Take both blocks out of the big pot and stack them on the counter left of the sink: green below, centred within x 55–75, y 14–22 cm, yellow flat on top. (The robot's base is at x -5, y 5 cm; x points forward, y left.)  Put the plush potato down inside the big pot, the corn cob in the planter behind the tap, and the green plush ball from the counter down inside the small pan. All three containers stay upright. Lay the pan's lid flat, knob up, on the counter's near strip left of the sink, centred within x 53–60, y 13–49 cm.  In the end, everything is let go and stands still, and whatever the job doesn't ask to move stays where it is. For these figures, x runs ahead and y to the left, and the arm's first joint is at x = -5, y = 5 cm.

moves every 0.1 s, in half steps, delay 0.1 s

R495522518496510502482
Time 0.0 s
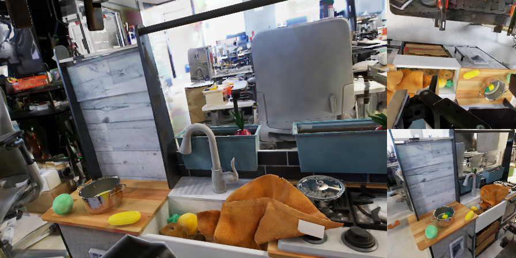C517 R467488324480597513405478521089e404393228

R487544535492518504482
R477580567485534507485
R470610591480546511500
R466632611475554512500
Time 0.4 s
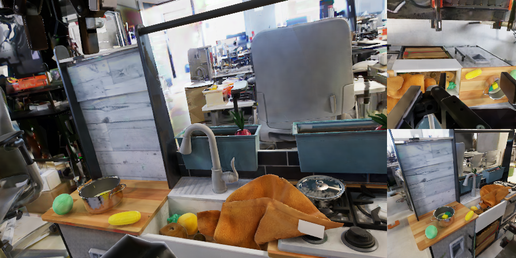C517 R464494329479597511408476531071e406392234

R469644617472560512500
R472646622471562514500
R477644626471562514500
R478642629472562512500
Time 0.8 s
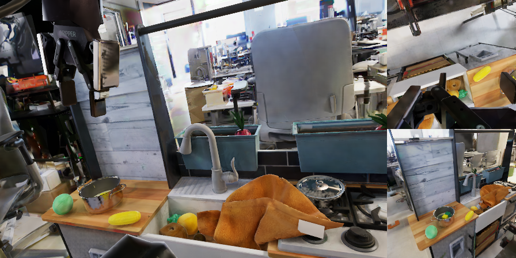C517 R457515344474596506423476559071e413393255

R479642630470562511500
R478644631470562511500
R477644633472562512500
R476646635472564512500
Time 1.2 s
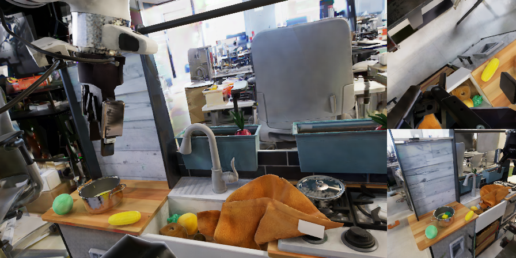C517 R451535360468595501447481583071e418401280

R476646635472564512500
R476648635472564512500
R477650633474564513500
R478652621478552511500
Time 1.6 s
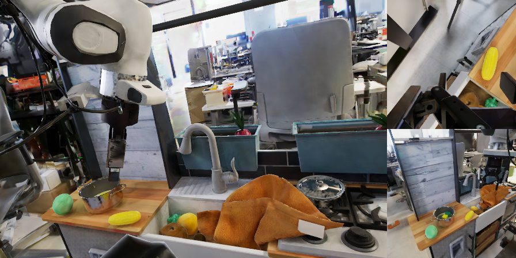C517 R446556377462593499477492597071e422417301

R480652608483540510500
R484648592488524506500
R488642580494514505500
R494614564498508503500
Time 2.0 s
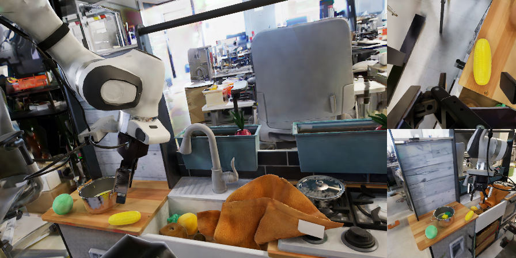C517 R442579389459591498495500600071e424436315

R498588555500506503500
R502550543502506501500
R505522535502506501500
R505502528502506501500
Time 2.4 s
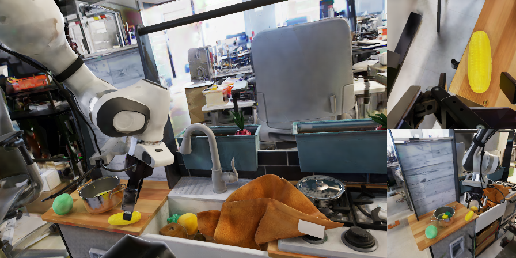C517 R441592393458591497496501600071e425449321

R504496522502506501500
R503494517502506501500
R502496514
R500498510
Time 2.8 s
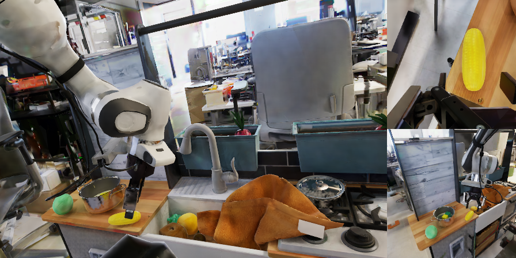C517 R441592395459591498497501600071e425450321

R500500507
R498502503
hold
hold
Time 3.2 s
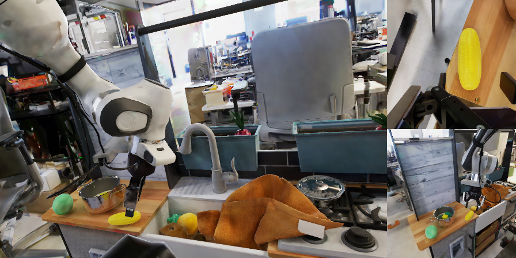C517 R441592396458591499499500600071e426451321

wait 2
R493516500
R483534500
R480544501
R482548502
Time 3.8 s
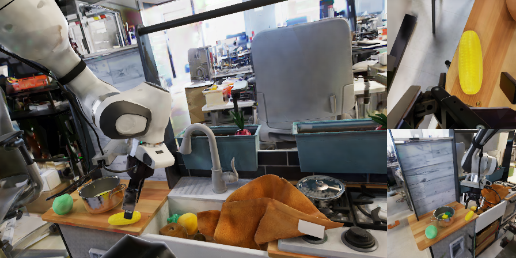C517 R440594396457590499499501600071e426452321

R490536503
R497520505
R501508506
R504502505
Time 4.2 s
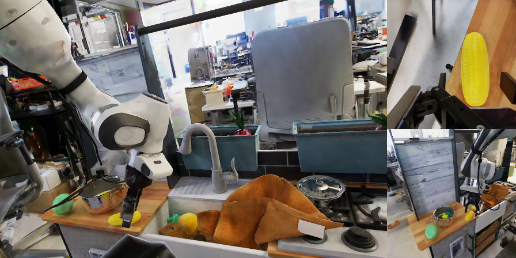C517 R437600396457590499499501600071e426456322

R502500504501502498460
R503500502501502498460
R502502501501500498460
R501502498501500498460
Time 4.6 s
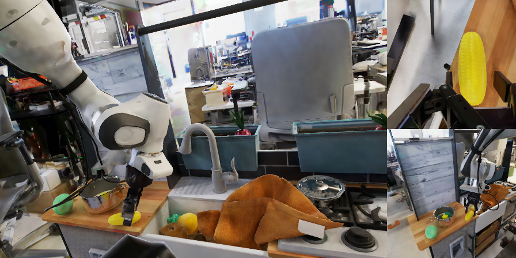C517 R438599397457590500500500600051e426456322

R500502497501500498460
R500500497500500500465
R498500496500500500468
R498500496500498500468
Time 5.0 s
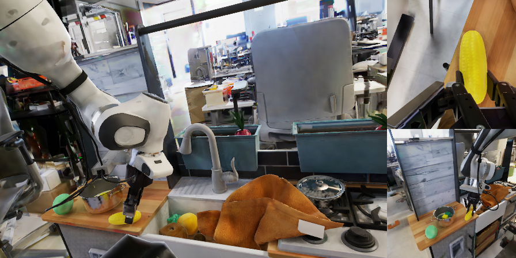C517 R438599397457591500500500600032e426456322

R498500496500498500468
R498500496
R499500494
R499500494
R499500494
R499478492
R496454488
R496414485
R499378484
R509340487501500498490
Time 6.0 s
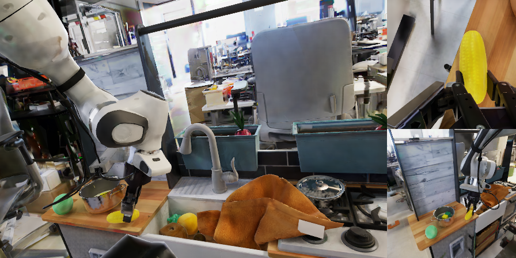C517 R437596397458591500500500600032e425452322

R515318482
R541314480508492486490
R564322479516488474490
R584338481521484466490
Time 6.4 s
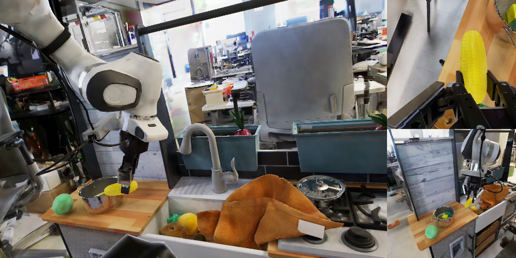C517 R443574399462592504498495600032e423437316

R598354483527480462490
R607366487528478461490
R613374492529478459490
R617384507531476456490
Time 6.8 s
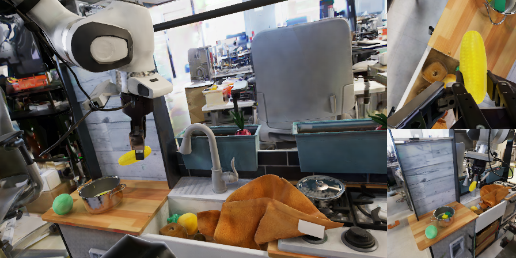C517 R459553400480597516487481597032e420423308

R620390521532476454490
R620402538532476454490
R622412552532476454490
R615430562529476459490
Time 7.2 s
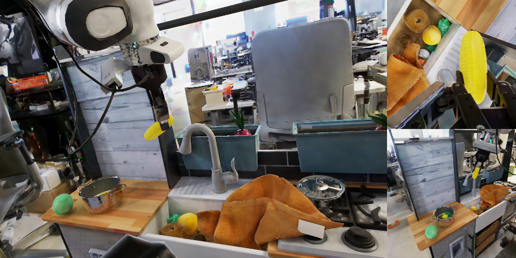C517 R477538406501595533471469591032e420417303

R607444571528478464490
R584460569522482472490
R567476565517488480490
R544490548511492488490
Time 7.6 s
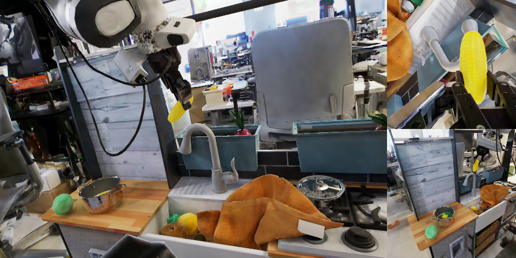C517 R491530412514588545456465583032e424418302

R528496537507494493490
R518496527505496496490
R514492522
R512490521
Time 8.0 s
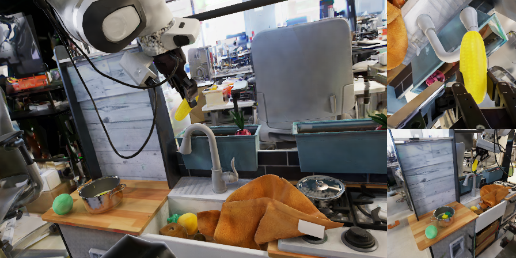C517 R494530415517587547453465581032e425420304

R513490519
R511492515
R507498510
R504502505
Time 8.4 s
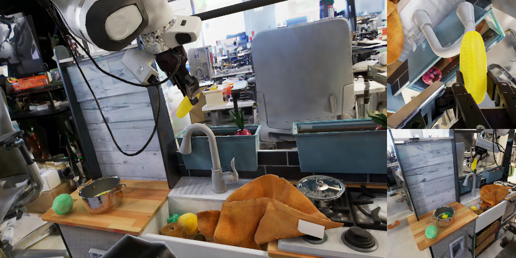C517 R496529417517586549453464580032e426421304

hold
hold
hold
R497498498
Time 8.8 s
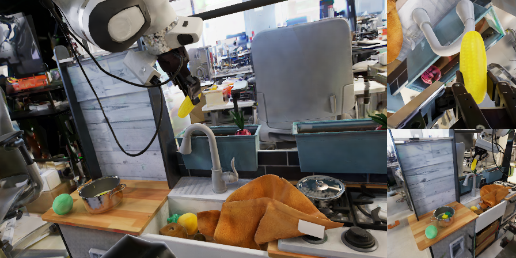C517 R496529418517585549452464580032e427421305

R497498498
R497498498
R497498498
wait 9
R512504518
R522510538
R543522574
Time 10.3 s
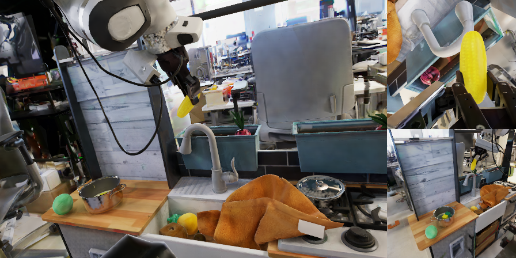C517 R496529419516586549452463580032e427422305

R563538605
R568568612
R566592608
R553614584
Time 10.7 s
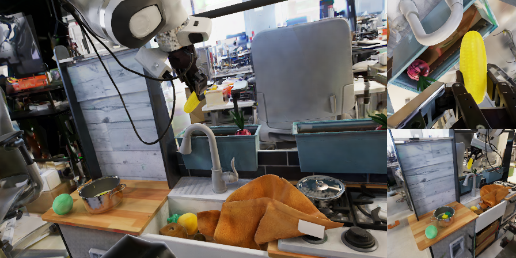C517 R501530429514586549452463579032e429431311

R543624564
R534614546
R526598536
R522578528
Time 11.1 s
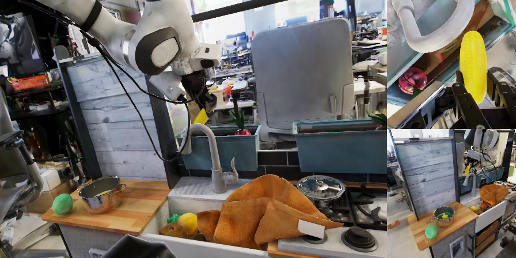C517 R505546436515587548452464580032e433447317

R518564523504504498490
R516554519504504498490
R516550516504504498490
R514538515504506498490
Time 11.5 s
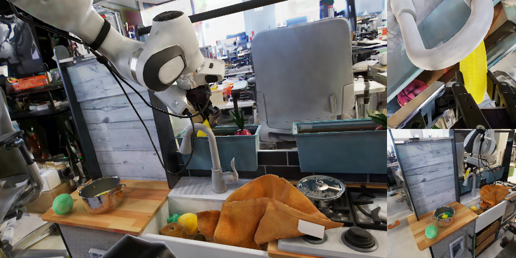C517 R506555438515587547451465580032e435455319

R514528512504506498490
R514518512504504498490
R512514511504504498490
R511514508504504498517
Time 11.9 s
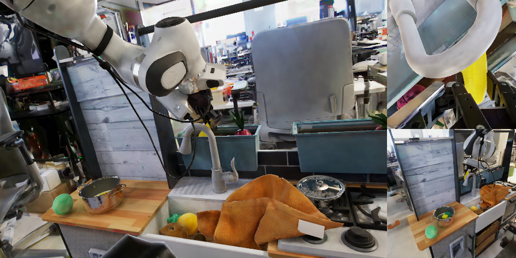C517 R506557438515587548452464580032e435458319

R510514507504504498517
R511514505504504498517
R508512506502504497508
R505506503
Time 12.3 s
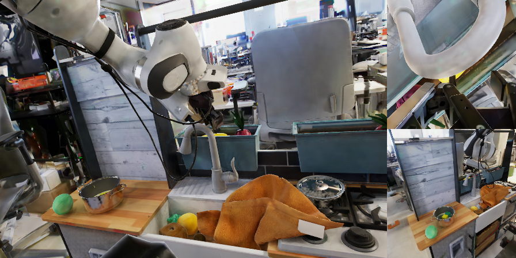C517 R507558439516586549453463580049e436460319

hold
hold
R497496500
R497498500
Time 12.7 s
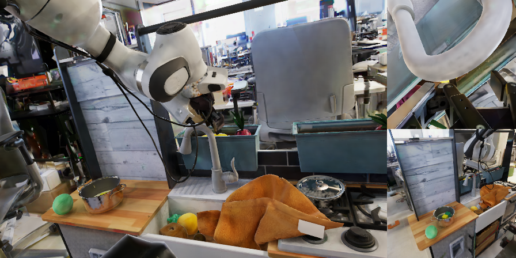C517 R508559440517586549453463580049e436462319

R497500498
R497500498
R495474494
R494448488
R491410481
R489380470
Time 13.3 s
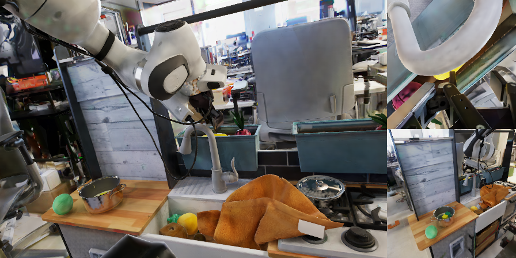C517 R508556441517585550453463580049e436459319

R498370427492498501500
R505376386484496501500
R520412340477492501500
R529446307471488499500
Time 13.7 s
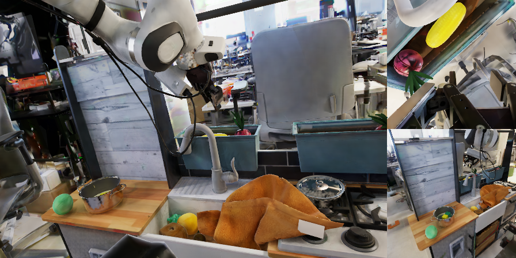C517 R511538437520584550452464580049e435446316

R541484296470484498500
R551506296468484497500
R568530318470482498494
R579546340471482496494
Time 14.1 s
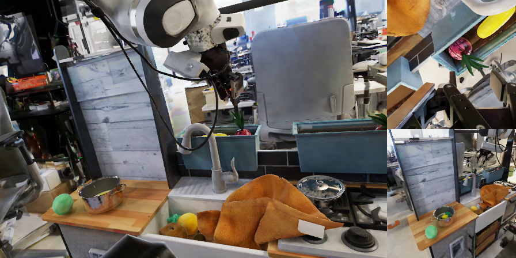C517 R523535412522589540448476582048e436433308

R594562370472482498500
R605576393473482496500
R616590415475482494500
R625602434476482493500
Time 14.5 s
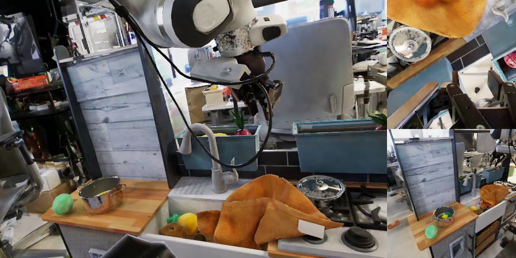C517 R538543392522593529442489581042e443434305

R616616450480484493500
R607626463483486496500
R586632475490490497500
R569632485494492498500
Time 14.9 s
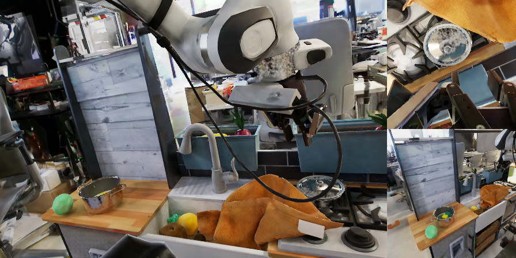C517 R554560382524595521439499579042e452449306

R550608496497492500500
R535584503499492502500
R523546509502492501500
R515518510502492501500
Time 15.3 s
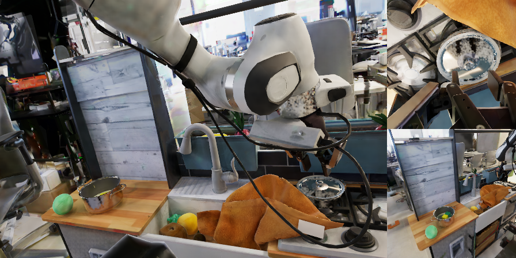C517 R561576379525595518438501579042e458465305

R509500509500494503500
R505494506500494503500
R502496501499494504500
R502498497499494504500
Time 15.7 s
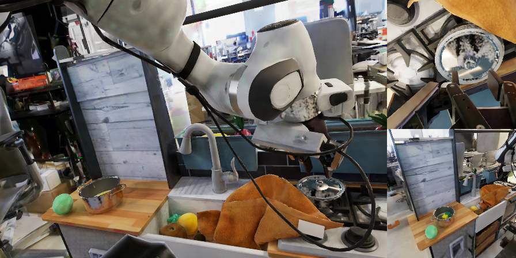C517 R562578381526595519437501578042e459469305

R501502496
hold
hold
R498502503
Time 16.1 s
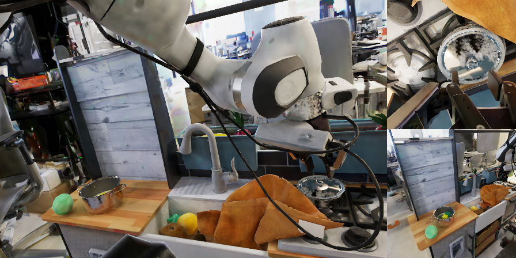C517 R563577380524595519436500577042e459469304

R498500503
hold
hold
hold
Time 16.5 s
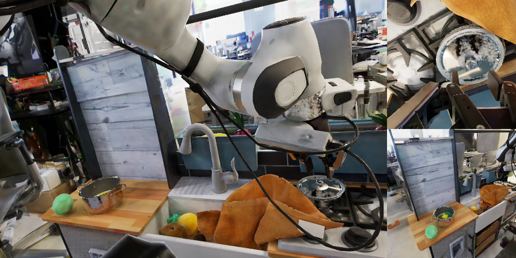C517 R562578380524595520435500576042e460470304

hold
R499516502
R500534503
R500542503
R503546502
R505532503
R507518505
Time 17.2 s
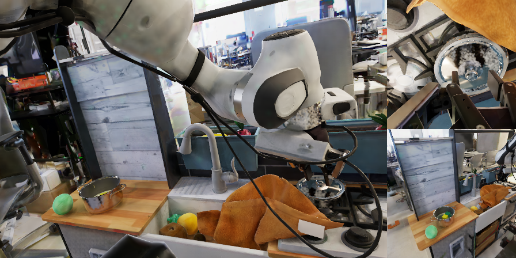C517 R562583380523595519435501576042e460474304

R508504506
R508498506
R507496505
R503498502
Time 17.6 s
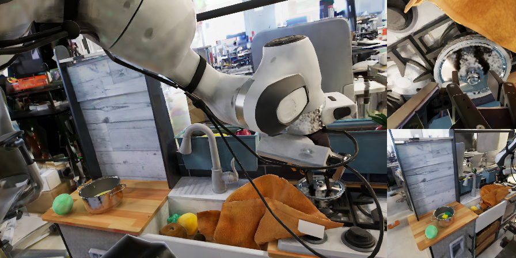C517 R562585380523595519435501576042e460477304

R502500501502504501460
R500502500500504500460
R500502500500502500462
R500502500500502500472
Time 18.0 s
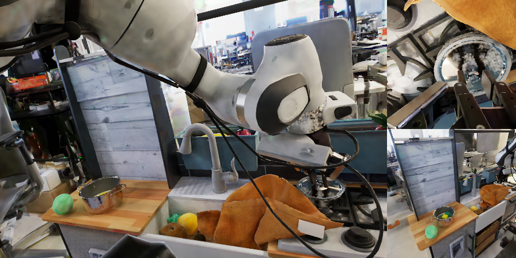C517 R563584381523595520435500576023e460477303

R500500500500502500483
R498500499500500500484
R498500499500500500484
R498500499500500500484
